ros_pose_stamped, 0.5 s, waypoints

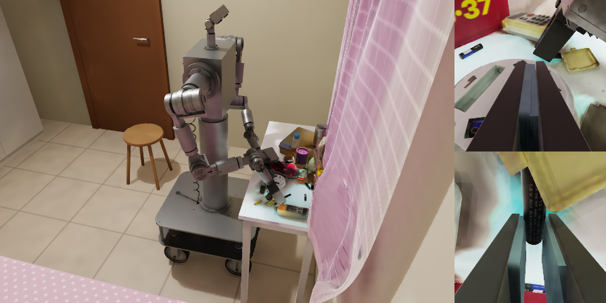R 421 -261 18, 41 24 -88, -49 87 0, 9. L 354 -139 68, 58 -75 -31, -79 -61 -1, 0. Base. Camera 463 -1509 1138, -20 80 -56, 97 24 0
right_pose: {position: {x: 0.4212, y: -0.2612, z: 0.0178}, orientation: {x: -0.247, y: 0.937, z: 0.065, w: 0.238}}
right_gripper: {position: 0.0086}
left_pose: {position: {x: 0.3542, y: -0.1388, z: 0.0684}, orientation: {x: 0.723, y: -0.360, z: 0.531, w: 0.257}}
left_gripper: {position: 0.0000}
base: {forward: 0.0000, left: 0.0000, turn_left: 0.000}

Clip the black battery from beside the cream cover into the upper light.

right_pose: {position: {x: 0.4356, y: -0.2537, z: 0.0204}, orientation: {x: -0.249, y: 0.937, z: 0.064, w: 0.236}}
right_gripper: {position: 0.0000}
left_pose: {position: {x: 0.3530, y: -0.1376, z: 0.0655}, orientation: {x: 0.731, y: -0.361, z: 0.519, w: 0.256}}
